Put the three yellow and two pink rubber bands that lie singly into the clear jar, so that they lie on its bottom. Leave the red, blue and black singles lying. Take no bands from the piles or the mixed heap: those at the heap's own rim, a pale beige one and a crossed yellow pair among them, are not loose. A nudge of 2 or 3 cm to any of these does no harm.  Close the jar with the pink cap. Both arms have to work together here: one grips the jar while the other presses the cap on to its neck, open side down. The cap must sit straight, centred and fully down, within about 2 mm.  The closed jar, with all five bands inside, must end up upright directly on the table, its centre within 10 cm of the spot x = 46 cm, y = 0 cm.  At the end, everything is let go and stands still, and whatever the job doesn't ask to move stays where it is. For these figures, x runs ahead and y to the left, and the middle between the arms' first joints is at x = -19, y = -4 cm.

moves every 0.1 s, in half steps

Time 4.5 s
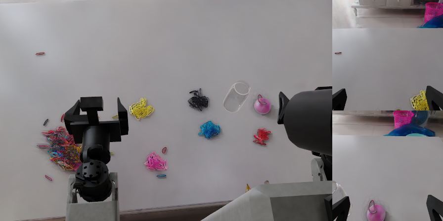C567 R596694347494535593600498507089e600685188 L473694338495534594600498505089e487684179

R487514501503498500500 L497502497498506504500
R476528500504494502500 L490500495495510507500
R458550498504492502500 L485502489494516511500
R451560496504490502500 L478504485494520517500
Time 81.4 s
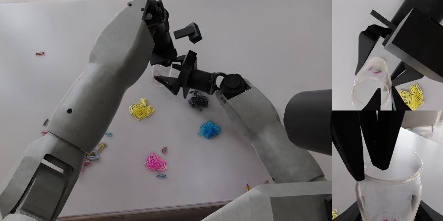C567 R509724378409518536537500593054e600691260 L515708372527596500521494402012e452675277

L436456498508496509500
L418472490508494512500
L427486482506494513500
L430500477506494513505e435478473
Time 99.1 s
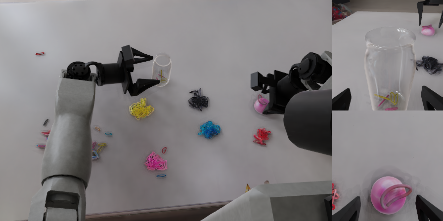C567 R587733356473596502511501599063e659667263 L510724377595519523523500403078e464686260

R496536498 L546508509
R496524498500500500460 L524504505499502499469
R496510498500500500460 L507502502499500499470
R499504499500500500460 L500500500500500500484
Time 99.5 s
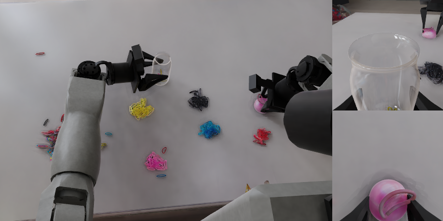C567 R587736356472596502512501599042e657668263 L515725378596518522523500403053e468687262

R499504499500500500460 L500502497500500500494
R499504499500500500460 L500504497500500500494
R499504499500500500460 L500504497499500501494
R497486500 L500502497500500500504
R496470501
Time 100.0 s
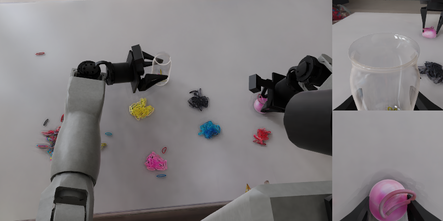C567 R587735356472596502512501599042e657668263 L515725378596519522523500403053e468687262

R497472503
R493472501
R493472504
R493472504e497502503
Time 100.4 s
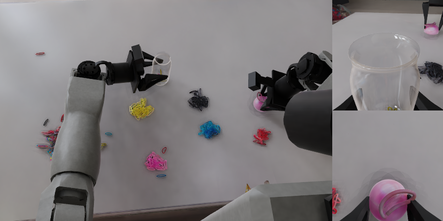C567 R586732356472596502512501599042e658667264 L515725378596519522523500403053e468687262

R493476504e493504501
R494480505
R490484501
R490482501
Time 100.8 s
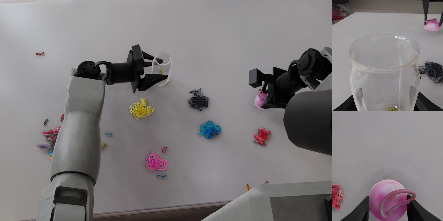C567 R585728356473596502512501599042e658667264 L515725378596519522523500403053e468687262

R491480502
R494484503
R498490504
R500494503
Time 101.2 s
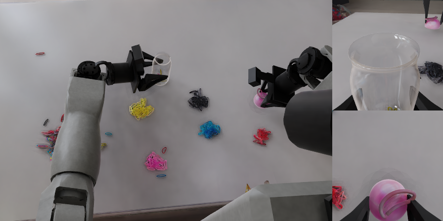C567 R584727356472596502512501599042e658667264 L515725378596519522523500403053e468687262

R499494501
R500496500
R500496500
R499496501
R499496501
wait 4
R486492505
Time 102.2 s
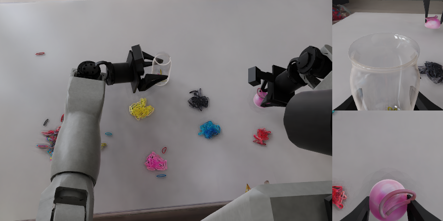C567 R584726357473596502512501599042e657667265 L515725378596519522523500403053e468687262

R470484508500498500490
R448470517501496501490
R431466516501494501490
R433470515501494501490
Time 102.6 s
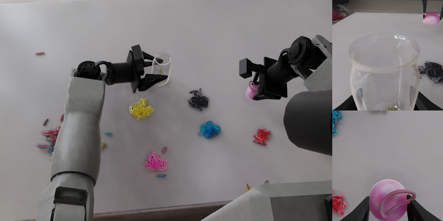C567 R575720360473596502510501599042e653668271 L515725378596518522523500403053e468687262

R435468518501494501490
R435468518e454512536
R434466519500494500490e450512537
R426468516500494503490
